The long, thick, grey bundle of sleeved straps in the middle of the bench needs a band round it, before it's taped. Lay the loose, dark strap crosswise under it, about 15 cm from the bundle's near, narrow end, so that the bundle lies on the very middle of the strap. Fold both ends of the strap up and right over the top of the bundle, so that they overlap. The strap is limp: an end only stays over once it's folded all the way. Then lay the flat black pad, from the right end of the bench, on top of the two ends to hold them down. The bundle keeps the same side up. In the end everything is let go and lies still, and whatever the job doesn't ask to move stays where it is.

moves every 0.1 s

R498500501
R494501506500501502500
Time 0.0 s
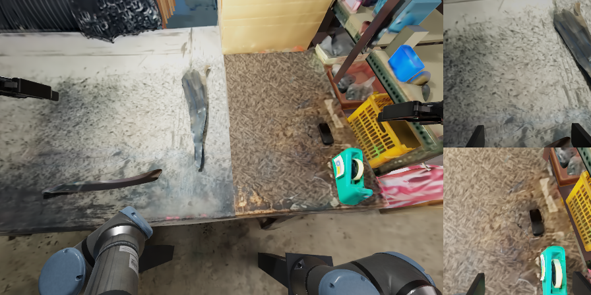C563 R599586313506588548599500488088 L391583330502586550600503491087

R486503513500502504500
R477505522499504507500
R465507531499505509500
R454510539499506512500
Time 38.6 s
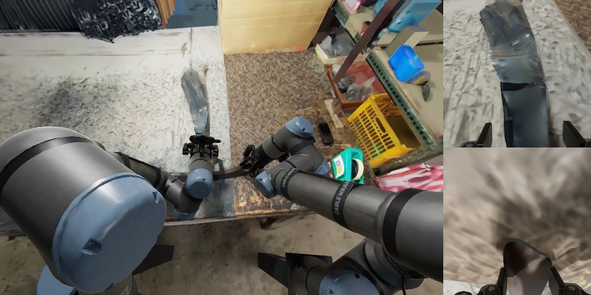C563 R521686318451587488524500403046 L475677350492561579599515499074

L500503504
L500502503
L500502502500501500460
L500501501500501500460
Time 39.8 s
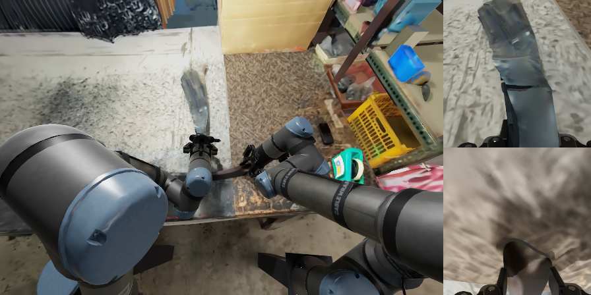C563 R521686318451587488524500403046 L475678351492562578599515498040

hold
L501498500
hold
hold
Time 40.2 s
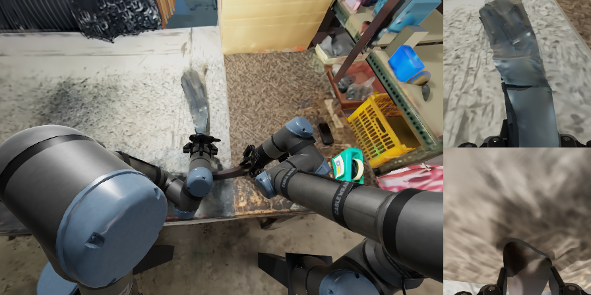C563 R521686318451587488524500403046 L475678351492562578599515499039

hold
hold
hold
L500501500500501500530
L500501500500501500530
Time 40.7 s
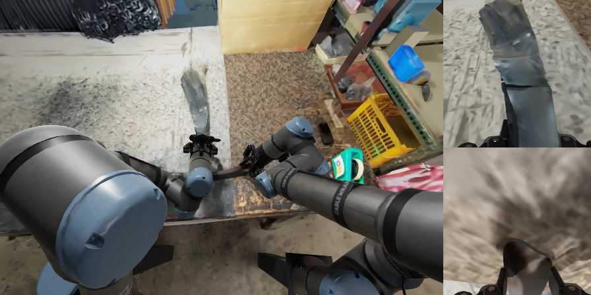C563 R521686318451587488524500403046 L475678351492561579599515498039

L500501500500501500530
L500501500500500500530
L499502500500500500529
L499502500500499500513
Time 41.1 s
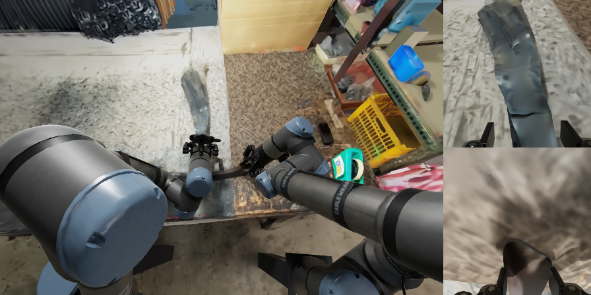C563 R521686318451587488524500403046 L476678351493561579599514498069

hold
hold
hold
hold
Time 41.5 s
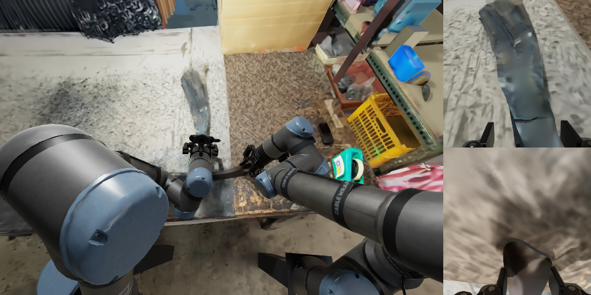C563 R521686318451587488524500403046 L475678351492561579599514499070

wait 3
L501502498
L500504497
L500506495
L499508495
L499508494
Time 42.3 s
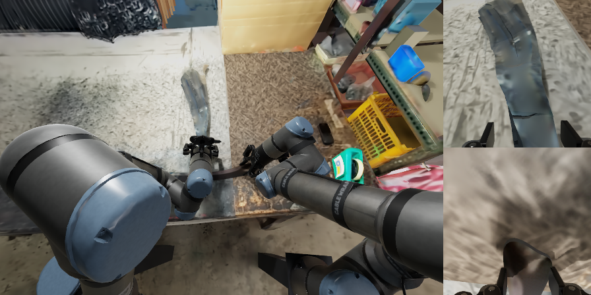C563 R521686318451587488524500403046 L476679350492561579599514499070

L499508495
L499507495
L499507495
L499506496
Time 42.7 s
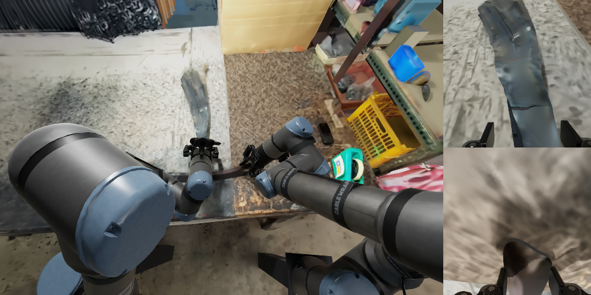C563 R521686318451587488524500403046 L476681349492561579599514499070

L499506496
L499505496
L499505496
L499505497
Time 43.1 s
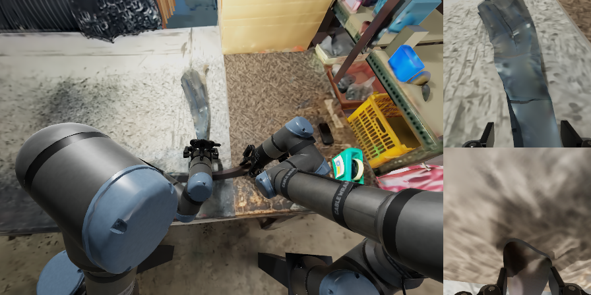C563 R521686318451587488524500403046 L475682348492561579599514499070

L499505497
L499505497
L499504497
L499504497
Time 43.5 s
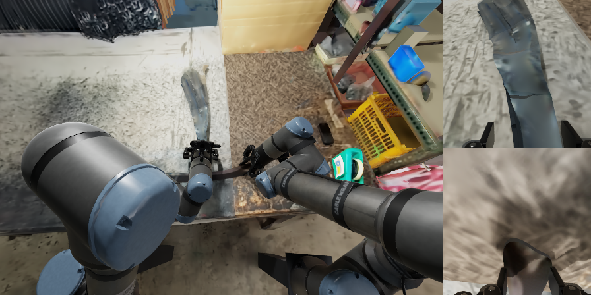C563 R521686318451587488524500403046 L475683348492561579599514499070

L498504497
L498504497
L499504497
L499504497
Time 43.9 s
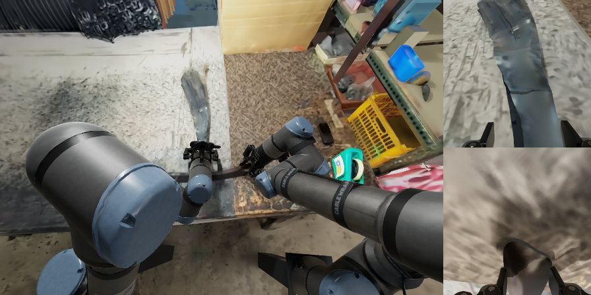C563 R521686318451587488524500403046 L475684347492561579599514499070

L499503498
L499502498
L499502499
hold
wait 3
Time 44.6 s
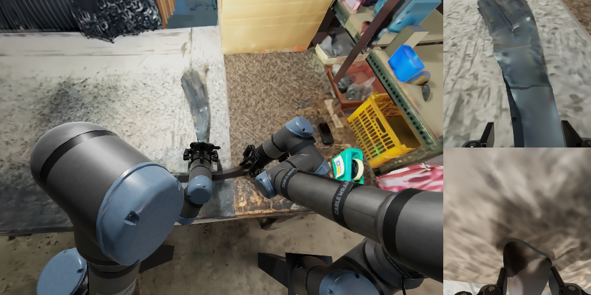C563 R521686318451587488524500403046 L475684347492561579599514499070

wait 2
L501499498499500499500
L503499496499499497500
L504499494499498496500
L504498493499498495500
L505498493499497495500
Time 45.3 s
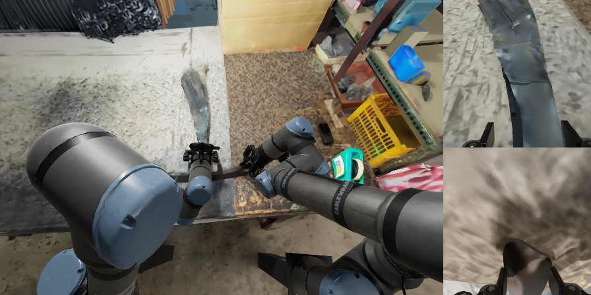C563 R521686318451587488524500403046 L476685345493562578599512500070

L505498493499498496500
L504498494499498496500
L504498495499498497500
L504498495499498497500
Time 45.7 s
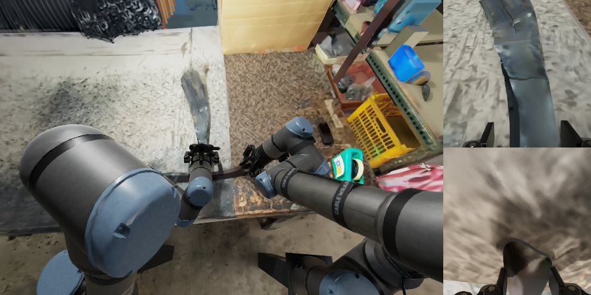C563 R521686318451587488524500403046 L476684344493563577600509502070

L504498495499498497500
L504498496500499497500
L503498496500499497500
L503498496
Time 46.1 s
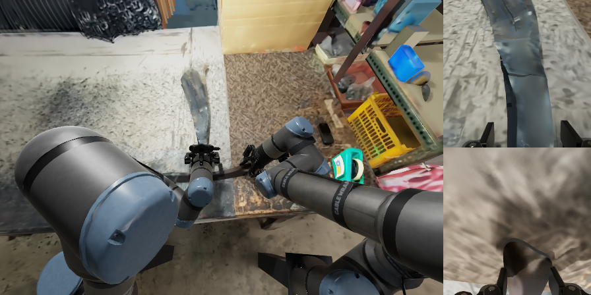C563 R521686318451587488524500403046 L477684343494564577600506503070

L503498496500499497500
L503498496500499497500
L503498496499498497500
L503499496499498497500
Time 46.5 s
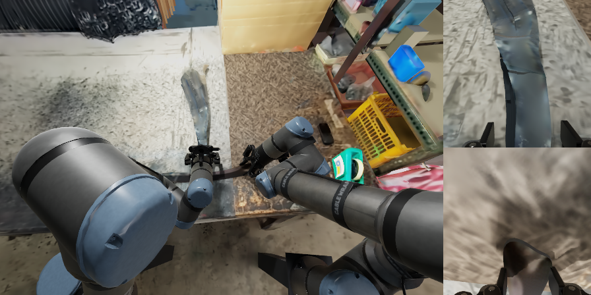C563 R521686318451587488524500403046 L477684342494564576600504504070

L503499496
L503499496
L503498497500499498500
L503498498
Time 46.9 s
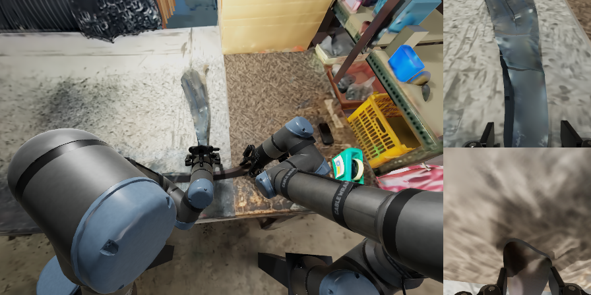C563 R521686318451587488524500403046 L478684341494565576600503505070

L502498499
L501498499500500499460
L501498499500500499460
L501499500500500500460
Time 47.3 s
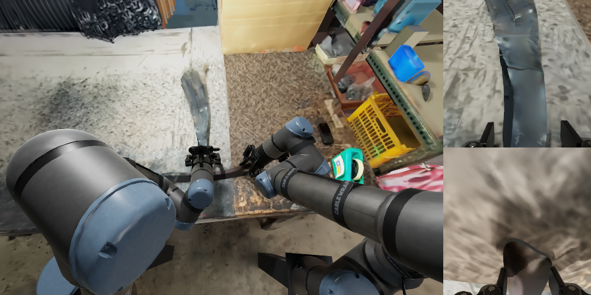C563 R521686318451587488524500403046 L478684341495565576600502505064

hold
L501499500500500500460
L501499500500500500460
L500499501500500500470
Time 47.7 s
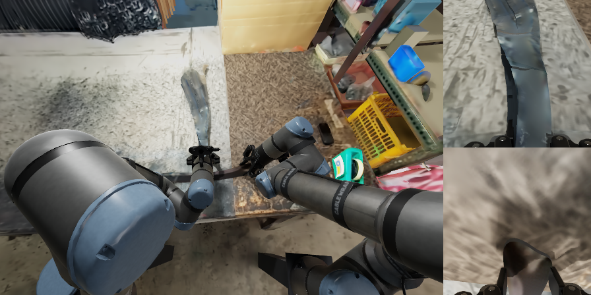C563 R521686318451587488524500403046 L478684341495565576600502505027

L500499501500500500470
L500500501500500500475
L500500500500500500476
L500500500500500500476
L500500500500500500476
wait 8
L499495501498500500490
L498489501496499499490
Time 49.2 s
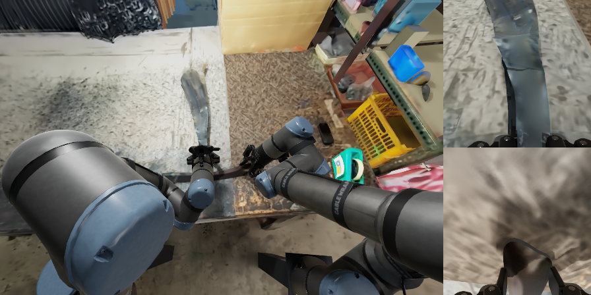C563 R521686318451587488524500403046 L478684341495565576600502505023

L498484502495499499490
R500500503 L497480502493499498490
R500501506 L497478503493499498490
R500501509 L497477503492499498490
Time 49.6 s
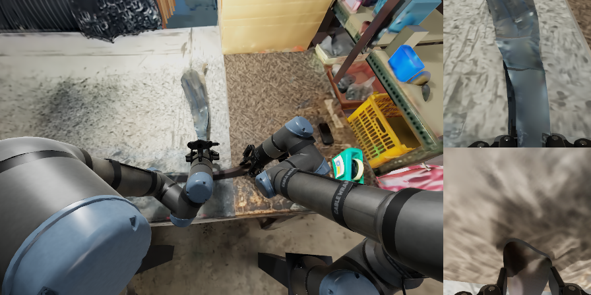C563 R521686319451587488524500403046 L478679341495569572600501506023

R500501515 L497480503494499499490
R500500519 L498483502495499499490
R499500522 L498486502496499499490
R499500524 L498489501496499499490
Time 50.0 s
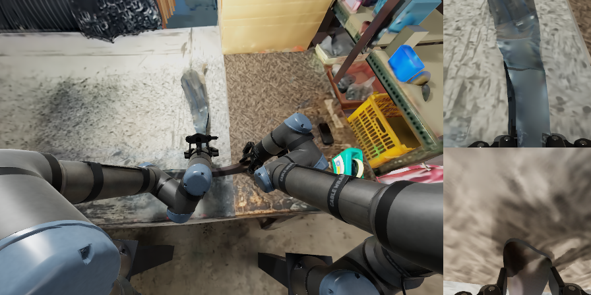C563 R521686323451587488524500403046 L478675342495572569600500506023

R499500524 L498490501497499499490
R499500525500499500490 L498490501497499499490
R499500525 L499491501497499499490
R499500524 L499491501497499500490
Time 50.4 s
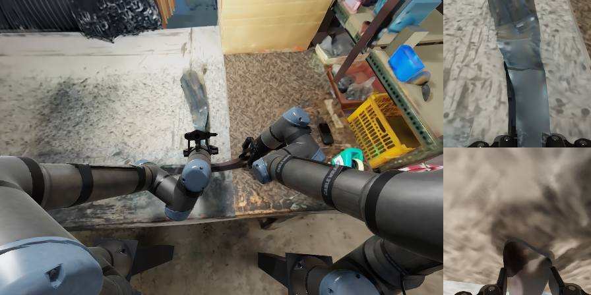C563 R520686329452587488525500403046 L477673342495574567600500507023

R499500524 L499493501
R499500524 L499495501
R499500525 L499497501
R499500525
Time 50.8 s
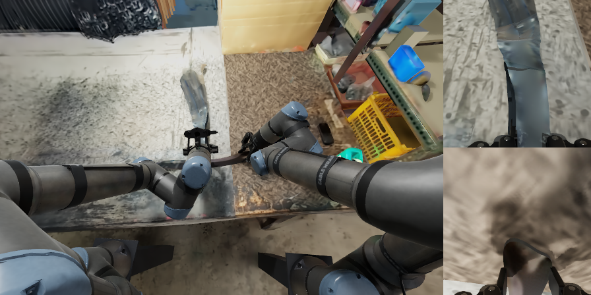C563 R520686334452587488525500403046 L477671342495575565600500507023

R500500525
R500500525
R500499525
R499499524
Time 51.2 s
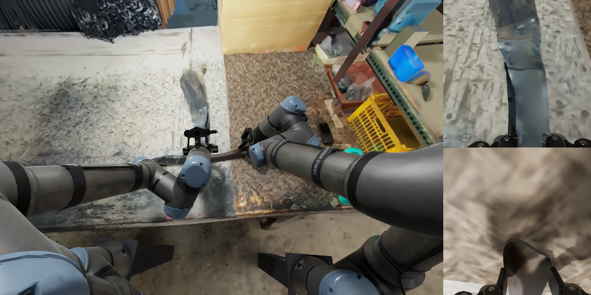C563 R520686340452587488525500403046 L477671342495576565600500508023

R499499524
R499500525
R499500525
R499500525
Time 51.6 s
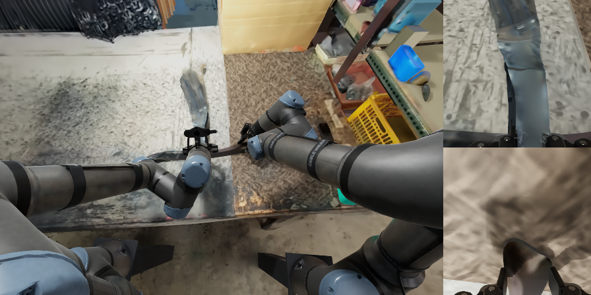C563 R520686346452587487525500403046 L477671342495575566600500508023

R499500525
R499500525
R499500525
R500500524500499500490
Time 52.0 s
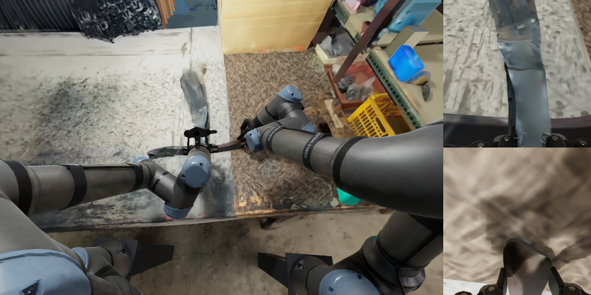C563 R520686352452587487525500403046 L477671342495575566600500508023

R500500524
R500500525
R499500525
R499500525
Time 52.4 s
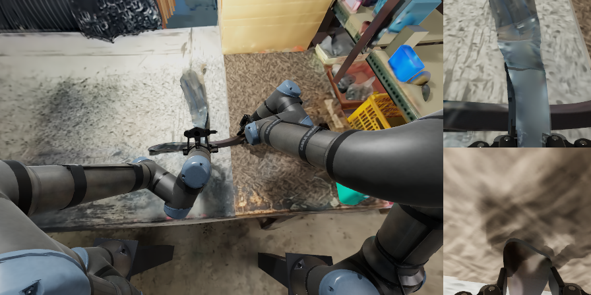C563 R519686358452587487526500403046 L477671342495575565600500508023

R499500525
R499500525
R499500525
R499500524
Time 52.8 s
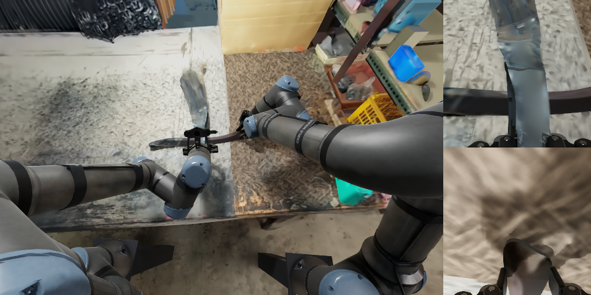C563 R519686364452587487526500403046 L477671342495576565600500508023

R500500519 L500505499
R500500513 L499511497
R500500507 L499517496
R500500504 L498521494
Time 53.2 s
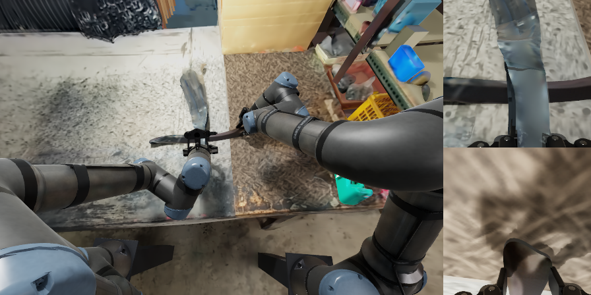C563 R519686367452587487526500403046 L477673342495575565600500508023

L498523494
L497523494
L497524494
L497524494
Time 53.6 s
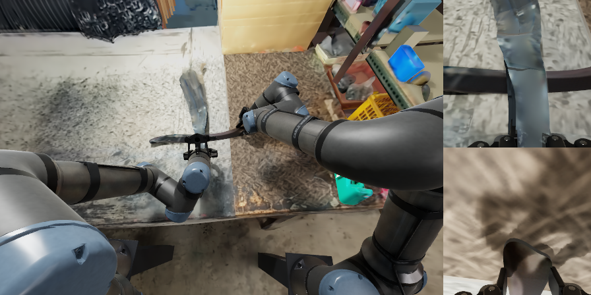C563 R519686368452587487526500403046 L476678340495575565600500508023

L497524493
L497524493
L498520494
L499515496500500500540
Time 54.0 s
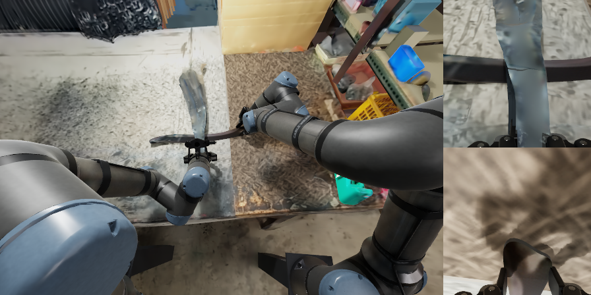C563 R519686368452587487526500403046 L476684339495575566600500508023

L499509497500500500540
L499505499500500500540
L499503499500500500540
L500502500500500500538
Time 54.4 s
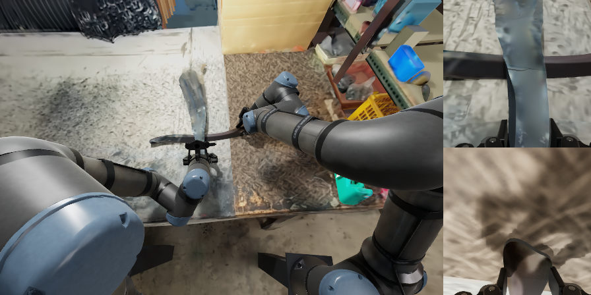C563 R519686368452587487526500403046 L476685338495575566600500508051

L500501500500500500521
L500501500500500500506
hold
hold
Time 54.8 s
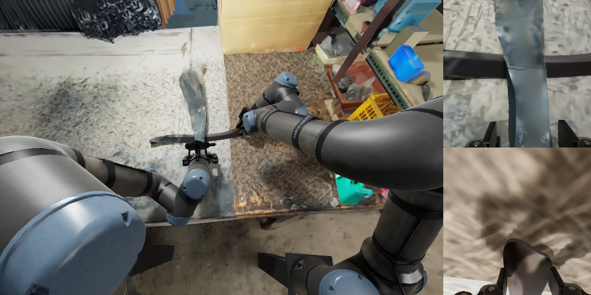C563 R519686368452587487526500403046 L476686338495575566600500508065

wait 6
L500494500
L500488500
L500482500
L500477500
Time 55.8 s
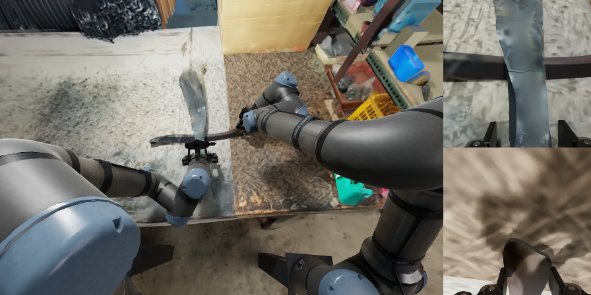C563 R519686368452587487526500403046 L475684338495575565600500508065

L500475500
L500474500
L500475501
L501477501
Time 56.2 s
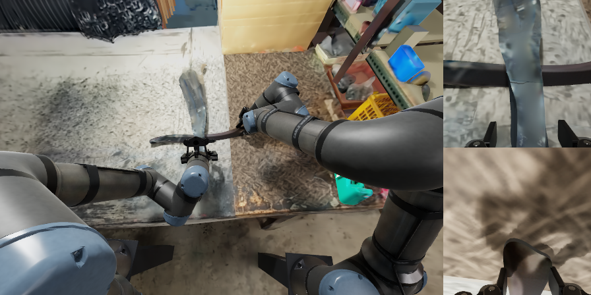C563 R519686368452587487526500403046 L475678338495576565600501508065

L501478501
L501480501
L501481501
L500482501
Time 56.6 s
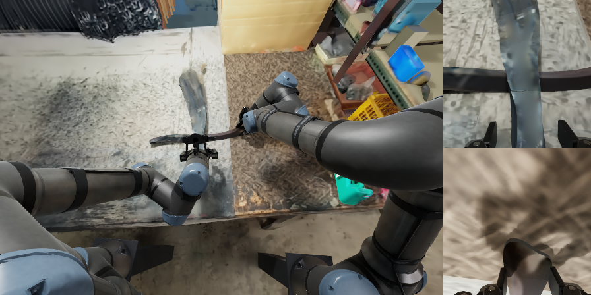C563 R519686368452587487526500403046 L475674338495576565600501508065

L500483501
L500484501
L501486501
L501487501
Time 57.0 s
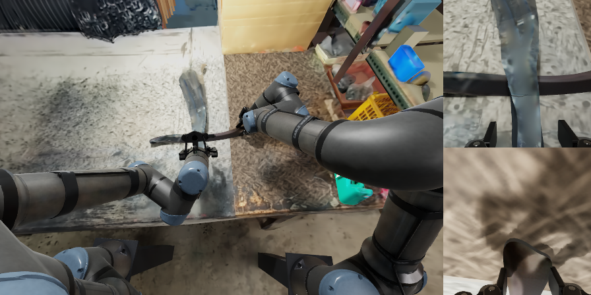C563 R519686368452587487526500403046 L475670338495575565600501507065

L501489501
L501489501
L500490501
L500491501
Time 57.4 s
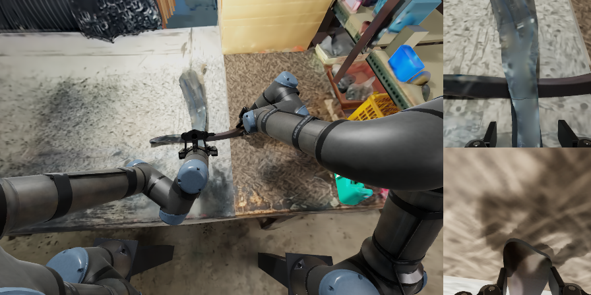C563 R519686368452587487526500403046 L475668338495576565600501507065

L500492501
L501493501
L501493501
L501493501
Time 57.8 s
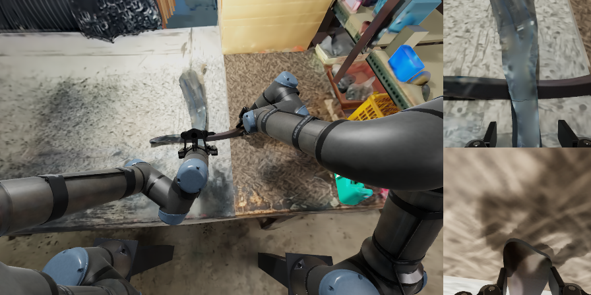C563 R519686368452587487526500403046 L475666338495576565600501507065

L501494501
L500494501
L500494501
L500494501
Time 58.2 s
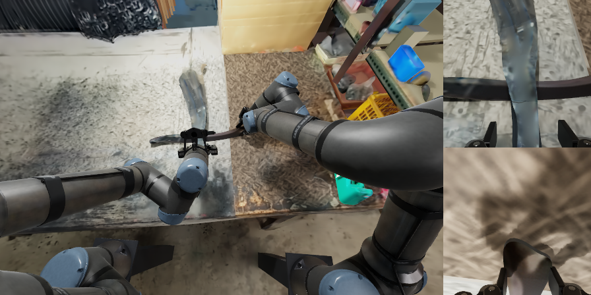C563 R519686368452587487526500403046 L475665338495576565600501507065

L500494501
L501494501
L501494501
L501494501
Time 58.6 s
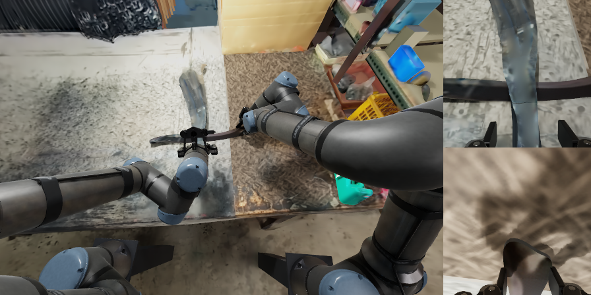C563 R519686368452587487526500403046 L475664338495576565600501507065

L501495501
L500496501
L500497501
L500497501
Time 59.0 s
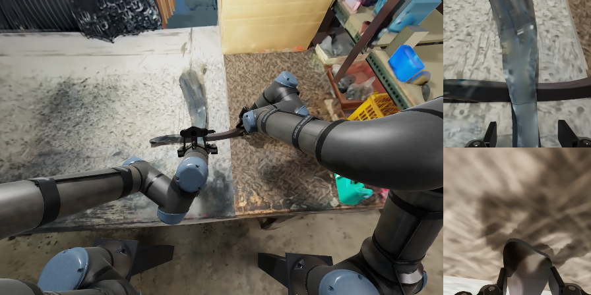C563 R519686368452587487526500403046 L475664338495575565600501507065

L500498501
hold
hold
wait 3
R499494499500500497490 L495501501500503499500
